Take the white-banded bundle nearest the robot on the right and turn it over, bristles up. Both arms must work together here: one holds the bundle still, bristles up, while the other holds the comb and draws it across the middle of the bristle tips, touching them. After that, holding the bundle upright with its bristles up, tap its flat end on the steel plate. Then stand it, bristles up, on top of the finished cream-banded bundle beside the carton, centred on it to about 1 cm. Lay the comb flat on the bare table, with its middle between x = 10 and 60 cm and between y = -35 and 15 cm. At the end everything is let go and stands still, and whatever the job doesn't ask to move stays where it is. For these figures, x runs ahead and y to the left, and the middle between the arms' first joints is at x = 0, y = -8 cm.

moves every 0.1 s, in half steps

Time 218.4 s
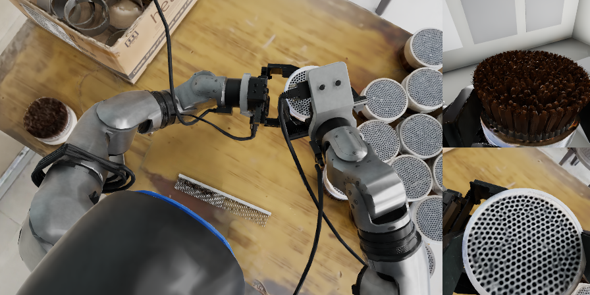C577 R531634302487561578596489524082e550613228 L535636299598484489510493599070e458625285

hold
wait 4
R503500485503500501500
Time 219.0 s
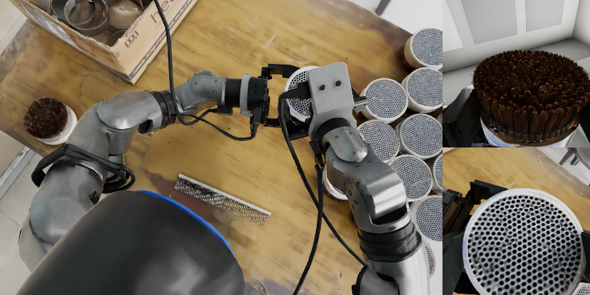C577 R531634301487561578596490524082e550614228 L535636299598484488511493599070e458626285

R506500472504500500500
R510502443510496502500
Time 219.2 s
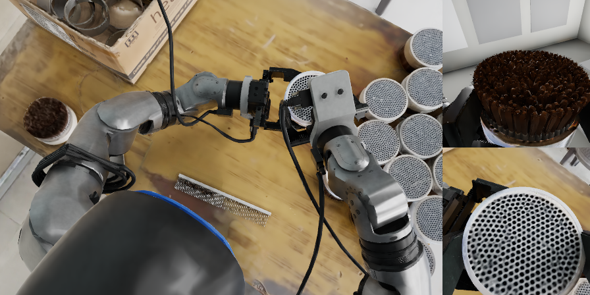C577 R531635299486559580597490524082e551615224 L535637297598485484515493599070e458626285

R512502419513492502500 L498496513
R490530399509472504500 L492496520486490499490
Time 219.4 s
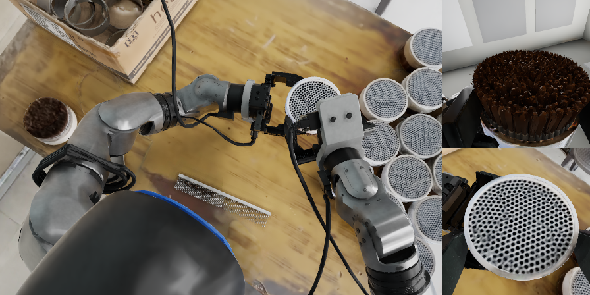C577 R532636291482556581596492527082e552615214 L535637296598485484515494599070e458626285

R466558393503454505500 L486496530472486499490
R454570400502442504500 L477494517448492496490e471494506
